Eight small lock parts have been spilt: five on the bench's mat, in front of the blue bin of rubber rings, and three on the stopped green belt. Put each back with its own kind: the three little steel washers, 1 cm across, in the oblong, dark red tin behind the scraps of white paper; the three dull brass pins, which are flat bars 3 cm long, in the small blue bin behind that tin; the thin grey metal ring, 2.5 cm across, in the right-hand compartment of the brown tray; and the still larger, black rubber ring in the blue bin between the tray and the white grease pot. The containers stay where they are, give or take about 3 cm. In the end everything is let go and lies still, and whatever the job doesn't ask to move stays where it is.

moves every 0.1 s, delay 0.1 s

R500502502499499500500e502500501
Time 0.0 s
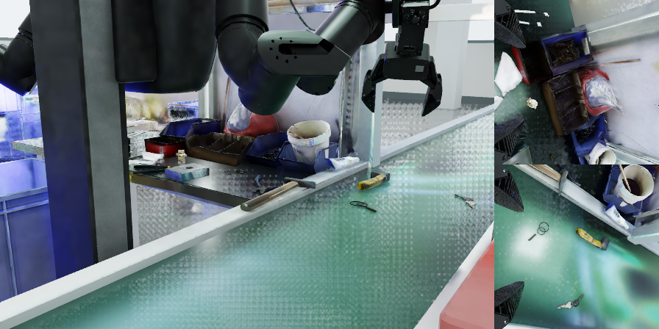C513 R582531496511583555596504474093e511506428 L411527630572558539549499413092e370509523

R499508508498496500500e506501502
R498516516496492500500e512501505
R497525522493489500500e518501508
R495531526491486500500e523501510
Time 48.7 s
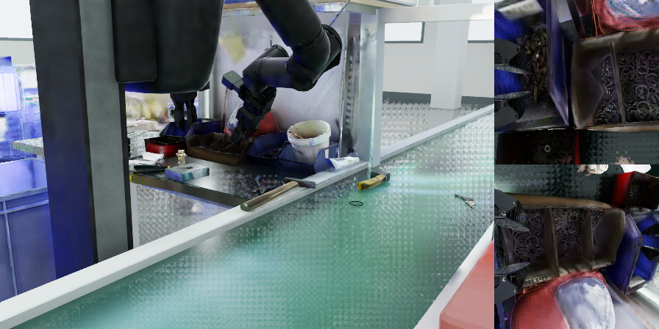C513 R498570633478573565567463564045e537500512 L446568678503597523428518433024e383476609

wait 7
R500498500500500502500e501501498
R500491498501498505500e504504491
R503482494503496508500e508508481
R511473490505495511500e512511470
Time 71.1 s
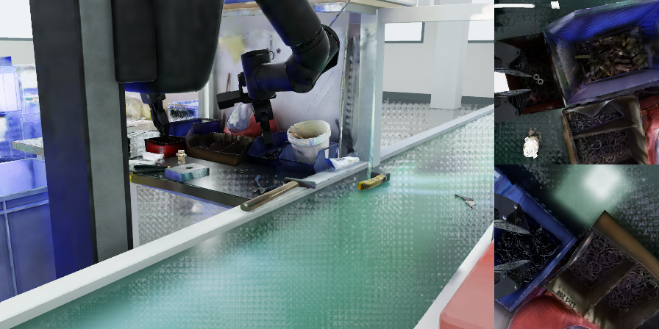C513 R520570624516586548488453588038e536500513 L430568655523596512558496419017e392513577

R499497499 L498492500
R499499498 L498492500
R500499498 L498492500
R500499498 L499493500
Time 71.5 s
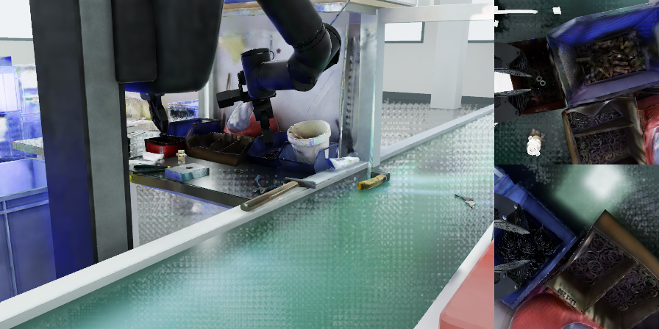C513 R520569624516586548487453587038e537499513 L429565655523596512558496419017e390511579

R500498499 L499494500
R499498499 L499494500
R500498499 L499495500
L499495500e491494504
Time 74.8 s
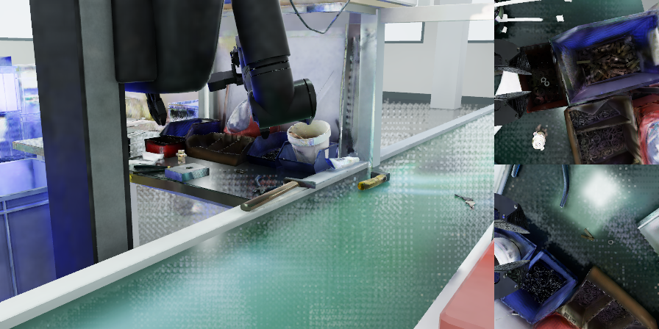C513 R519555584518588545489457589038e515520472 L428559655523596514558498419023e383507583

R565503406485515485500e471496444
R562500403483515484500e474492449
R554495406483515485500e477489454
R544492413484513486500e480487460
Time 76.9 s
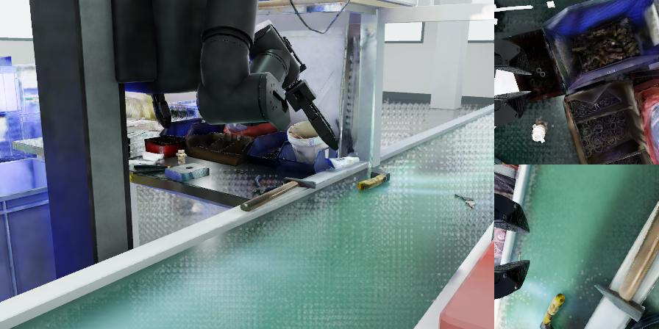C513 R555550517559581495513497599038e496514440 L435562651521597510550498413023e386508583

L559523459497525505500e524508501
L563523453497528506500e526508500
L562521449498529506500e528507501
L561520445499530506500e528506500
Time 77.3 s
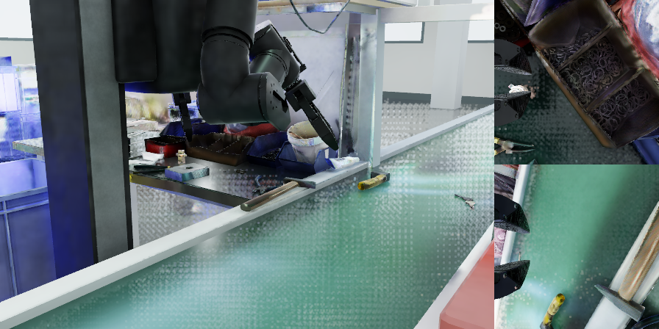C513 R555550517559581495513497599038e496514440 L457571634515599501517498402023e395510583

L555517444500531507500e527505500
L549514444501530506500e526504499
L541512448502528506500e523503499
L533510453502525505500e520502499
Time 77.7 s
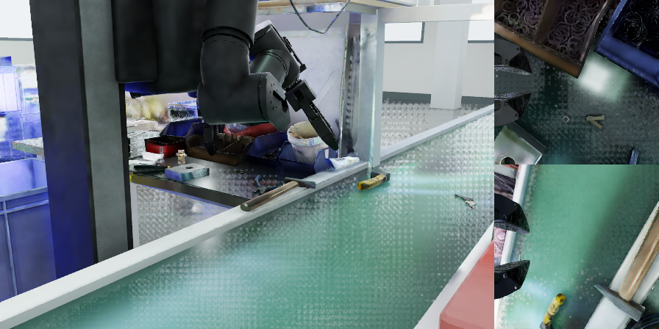C513 R555550517559581495513497599038e496514440 L477577612506600498476499403023e405512582

L525508461502521504500e517501499
L516506471502516503500e512501499
L509503483501509502500e508500499
L504501493501504501500e504500500
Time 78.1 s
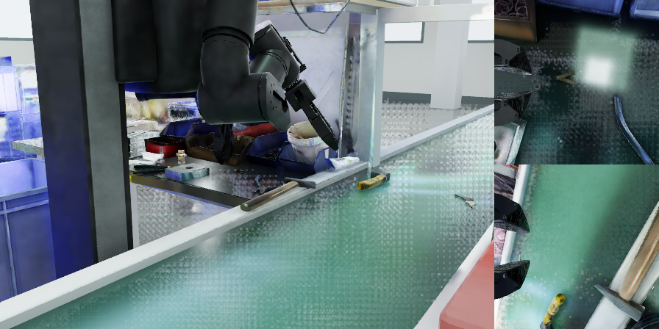C513 R555550517559581495513497599038e496514440 L485579598501600500451500413023e410513582

L502500499
hold
hold
hold
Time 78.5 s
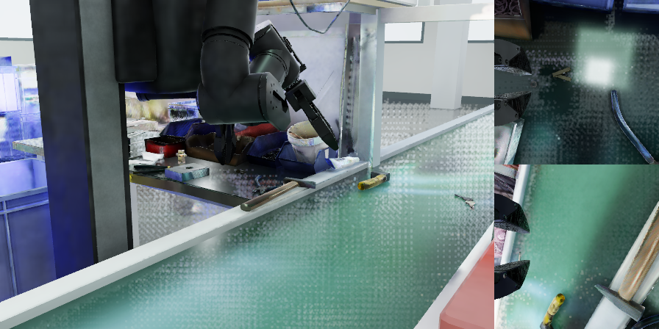C513 R555550517559581495513497599038e496514440 L486580597500600500449500414023e411513582

hold
L499504499
L497508498
L496511497
L497511498
L498509499e500497505
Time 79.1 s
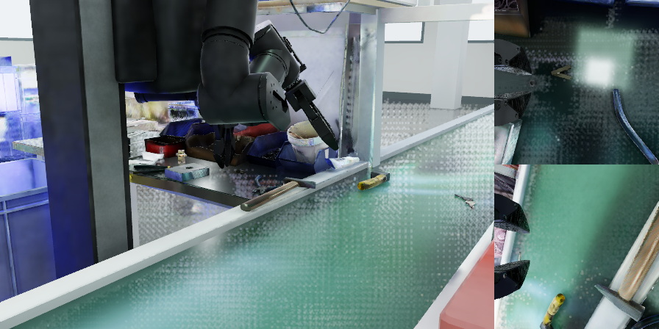C513 R555550517559581495513497599038e496514440 L485582596500600501449501414023e411513581

L499508499e500496507
L499504502
L499503500
L499502500
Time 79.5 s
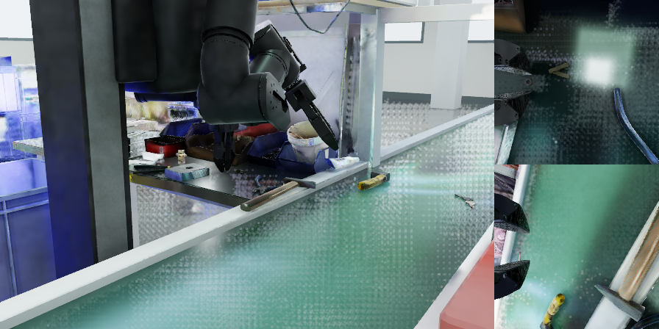C513 R555550517559581495513497599038e496514440 L485585596500600501449501414023e411513582

L499502500
L499501499499499500477
L499501499499499500477e500497504
L499501499499500500485e500498504
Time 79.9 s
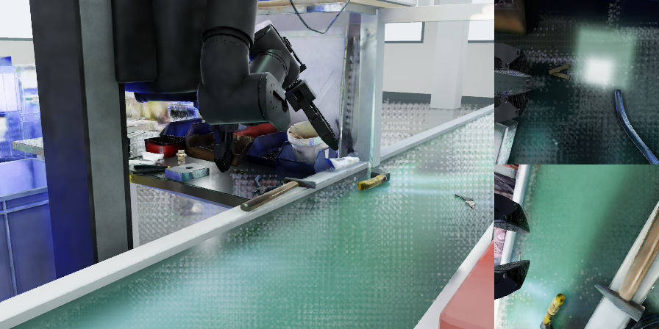C513 R555550517559581495513497599038e496514440 L485585596501600500450501413013e411512582

L498501499500501501492
L498501499500500501492
L499501499500500500492
L499497499
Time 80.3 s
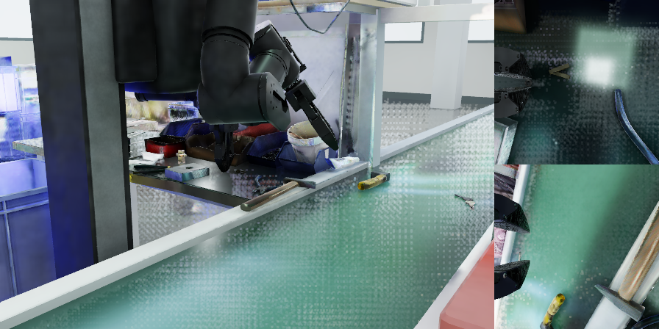C513 R555550517559581495513497599038e496514440 L485585596500600500450500414009e411512583

L499493499
L500490501
L502488503
L501488502
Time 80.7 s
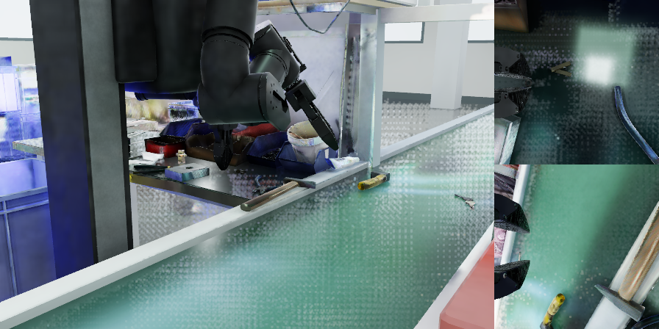C513 R555550517559581495513497599038e496514440 L484583596500600500450500414009e411511584

L502488502e502491513
L501489502e503490514
L502488503
L501492501
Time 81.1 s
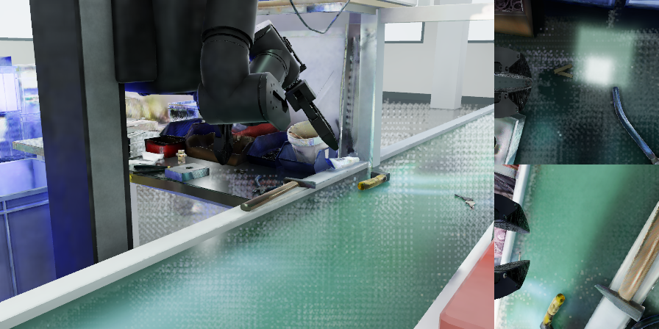C513 R555550517559581495513497599038e496514440 L484579596500600500450500414009e411509588

L501496502
L501498502
L501499501
L501499501
L501499501
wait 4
L499499503500498500492e500500500
L496498512500494499492e497500500
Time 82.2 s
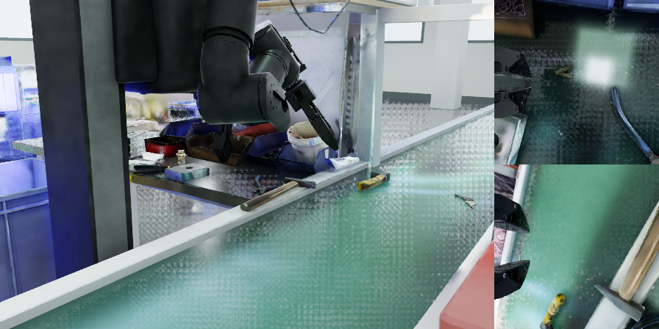C513 R555550517559581495513497599038e496514440 L485578596500600500450500414009e411508589

L491496524499489499492e493500500
L483495536499483498492e489500500
L476494546499479497492e485500499
L468493553499475497492e482500499
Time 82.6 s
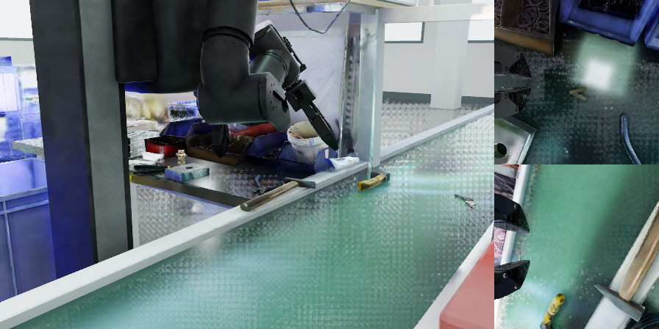C513 R555550517559581495513497599038e496514440 L481575607503600500465501406009e408508589

L459491557499473497491e481499499
L451490558499471497491e479498499
L443489557500470497491e477497498
L438489553500471496491e476497498
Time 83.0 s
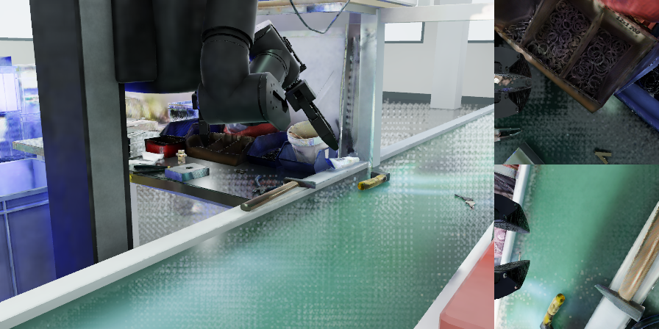C513 R555550517559581495513497599038e496514440 L466571630508600501502501400009e401507589

L436488548500473496491e476496497
L437488542501474497492e479496498
L442488534501477497492e482496498
L449490526501481498492e484496498
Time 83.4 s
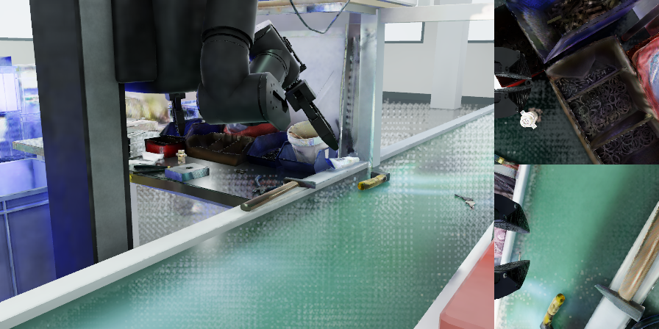C513 R555550517559581495513497599038e496514440 L443566649512599506538501408009e392506588

L460492518501486498492e488497498
L476496510500492499492e492498498
L489499503499497500492e497499500
L497501500
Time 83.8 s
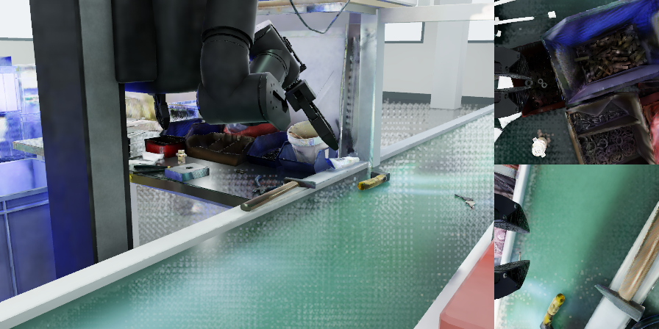C513 R555550517559581495513497599038e496514440 L430563656513599509553501415009e388505588

hold
hold
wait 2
L500505500
L501510500
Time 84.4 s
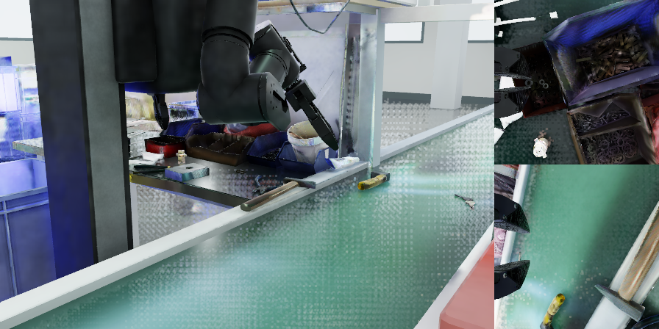C513 R555550517559581495513497599038e496514440 L429564657513599508553501415009e388505588

L502513499
L502514499
L502514500
L502514499
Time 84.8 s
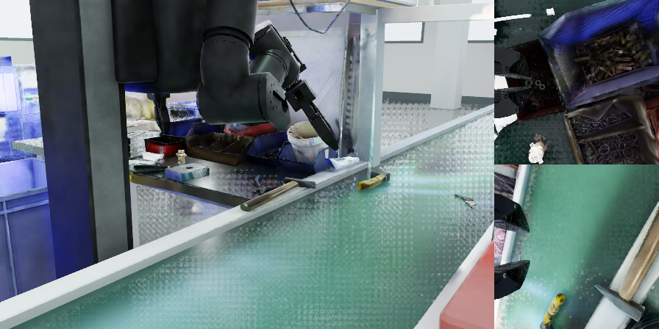C513 R555550517559581495513497599038e496514440 L430568657513599509553501415009e391507586

L501514499
L501514499
L501514499
L502513499
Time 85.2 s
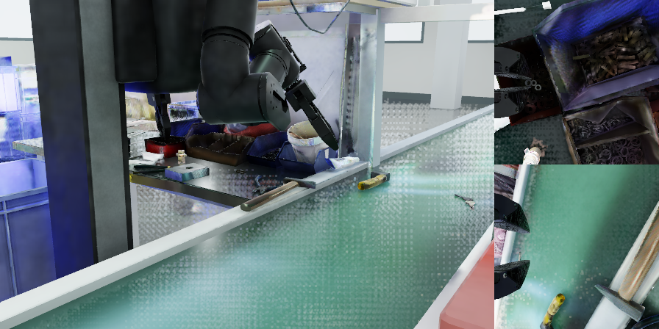C513 R555550517559581495513497599038e496514440 L431573658513599509553501415009e393509585

L502513499
L502514499
L501508499500499499514
L501502499500499499510
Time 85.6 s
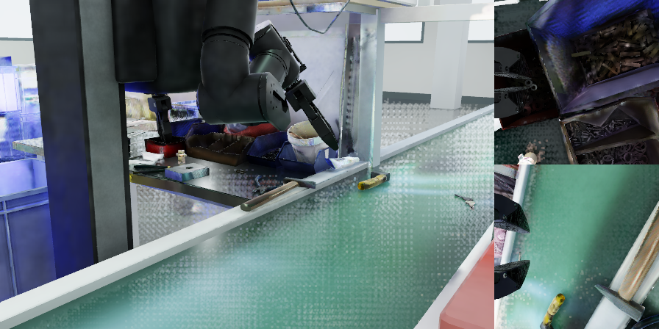C513 R555550517559581495513497599038e496514440 L431578658513599508553501415010e396510583

L500495499500500500507
L500491498
L498488499
L498487500
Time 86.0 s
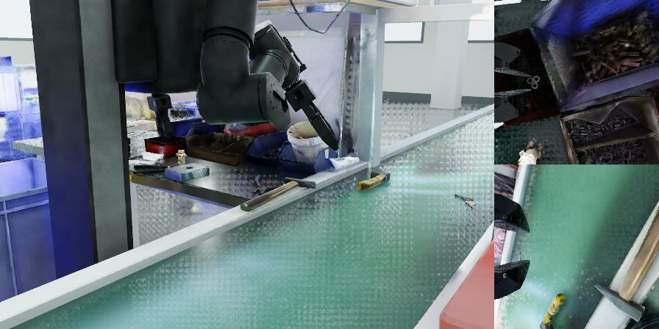C513 R555550517559581495513497599038e496514440 L431576657513599508553500416017e395510584

L498488499
L498488499
L498488499
L498488500
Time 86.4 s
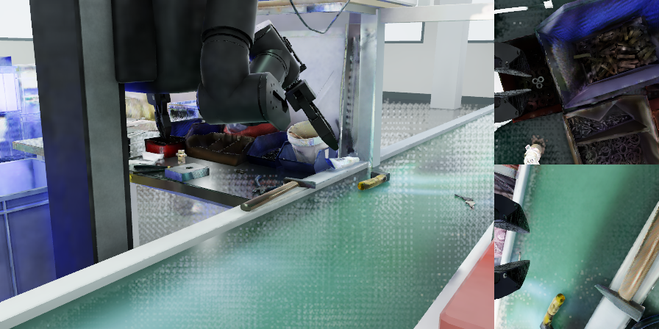C513 R555550517559581495513497599038e496514440 L430571657513599508554500416017e392508585

L498488499
L498487500
L498487500
L499487500
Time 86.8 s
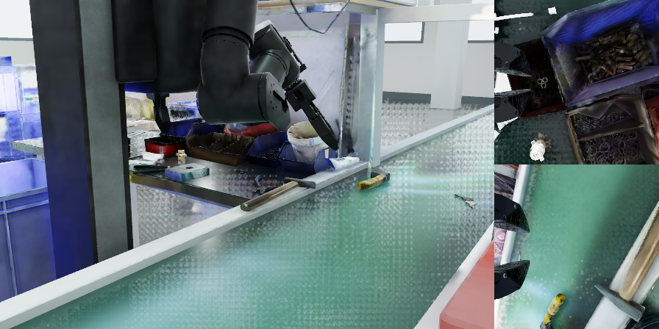C513 R555550517559581495513497599038e496514440 L430566657513599508554500416017e389506587

L499487499500500500525
L499487499500500500525e487487509
L499492500501501500519e490490507
L498496502501501501507
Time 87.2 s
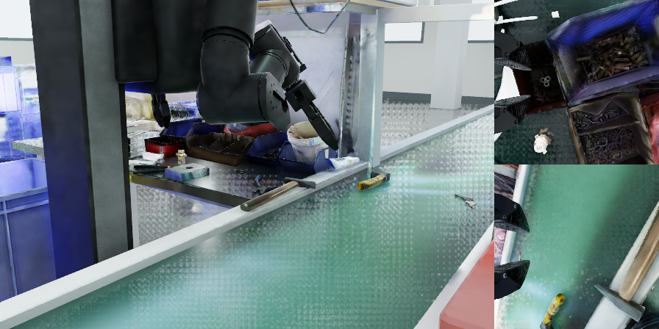C513 R555550517559581495513497599038e496514440 L429561656514599508554499416037e386503590

hold
hold
hold
hold
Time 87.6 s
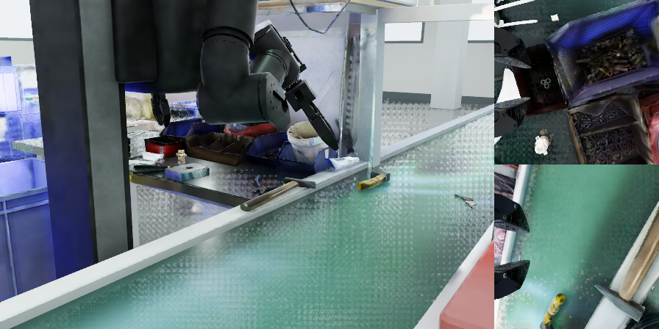C513 R555550517559581495513497599038e496514440 L429561657513599508553500415041e386502590

L503501499500502500500e501500500
L512501498500507501500e503500502
L524501497501514502500e508499505
L538501496501521503500e512499507
L549501493501527503500e516498510
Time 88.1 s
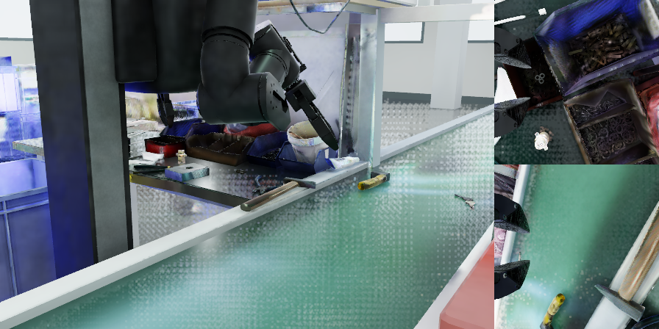C513 R555550517559581495513497599038e496514440 L435561656512599507541502409041e387501592

L558502489502533504500e518497511
L564501485503537504500e520496512
L570501479503541504500e522494513
L572501473504543504500e523492514
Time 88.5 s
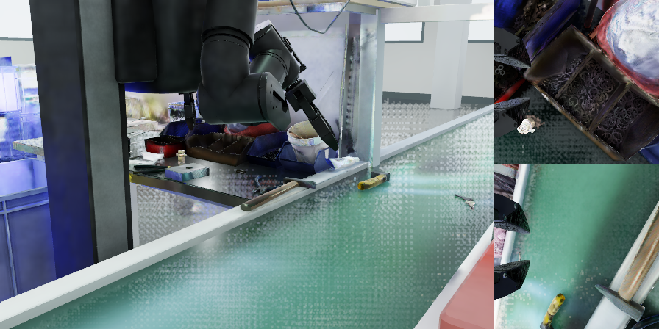C513 R555550517559581495513497599038e496514440 L458562650509599505494505400041e394500596

L571502466505545504500e523491514
L567503458504546503500e522490514
L560505452503546503500e521488514
L551507449503544503500e521487513
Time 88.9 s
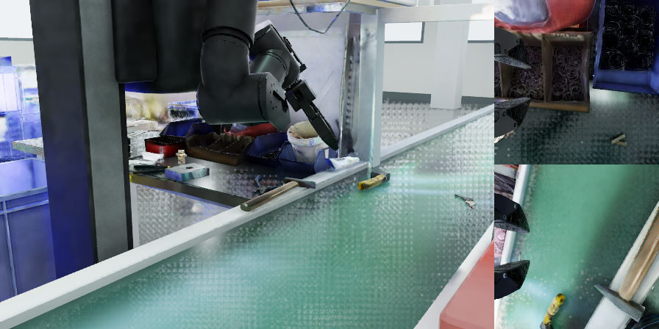C513 R555550517559581495513497599038e496514440 L485564634508600505435509424041e403496601

L540509446503542504500e520486512
L529511446502540504500e518486511
L518512448500537504500e515486510
L508512454499532504500e513487509
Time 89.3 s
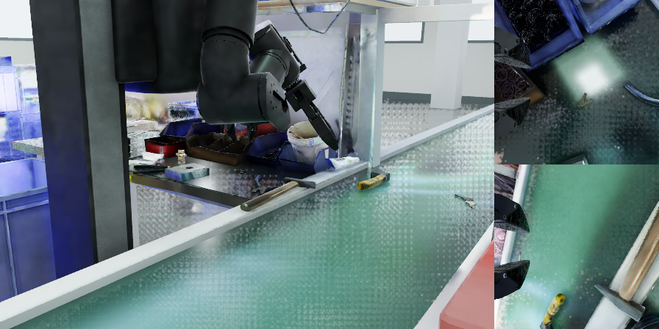C513 R555550517559581495513497599038e496514440 L499568612506600504404506474041e410491605

L502511460499527504500e511488508
L497509467499521504500e509490506
L496507476499516503500e506493504
L498504486499509501500e503496503
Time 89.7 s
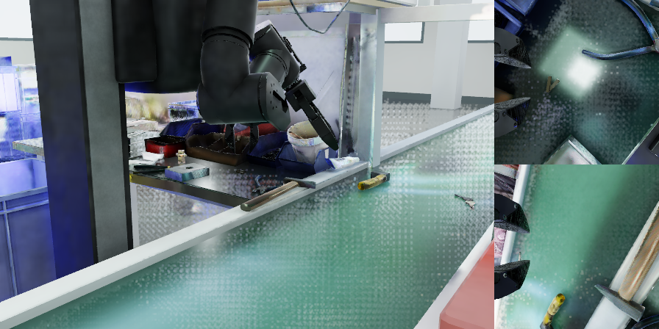C513 R555550517559581495513497599038e496514440 L498572598501600501400500509041e414487608

L500501494499504500500e501498501
L501500498
hold
hold
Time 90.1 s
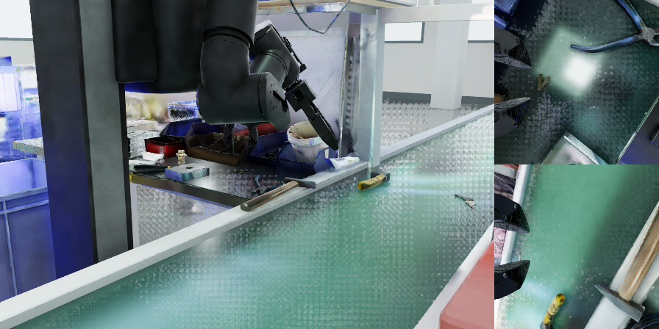C513 R555550517559581495513497599038e496514440 L497573595500600500401500515041e415486608

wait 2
L501504500
L501508500
L499512499
L498513498
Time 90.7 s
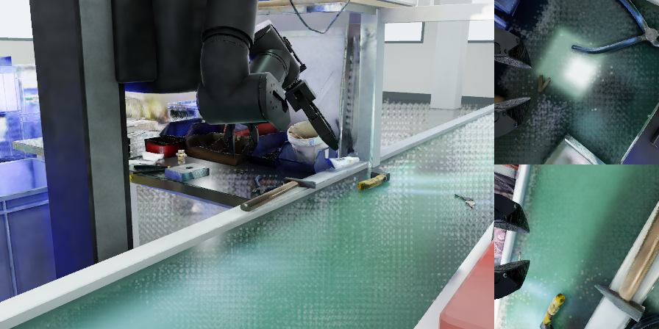C513 R555550517559581495513497599038e496514440 L498574596500600500401501514041e415486608

L499513498
L499512498
L499513498
L499513498
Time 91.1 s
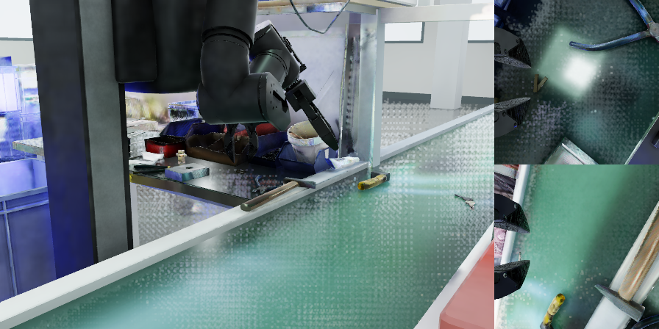C513 R555550517559581495513497599038e496514440 L498579595500600500401500514041e416488607

L499508498
L499507498
L500508499500501500500
L499509498
